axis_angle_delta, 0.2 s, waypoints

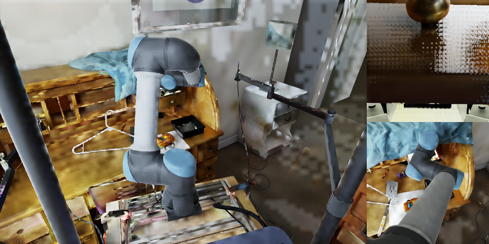R 709 -95 191, 38 13 -91, -31 95 0, 56. Camera -622 163 816, 83 -23 -51, -27 -96 0

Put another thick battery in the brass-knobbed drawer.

position: -0.7 -0.2 1.7; gripper: 5.6
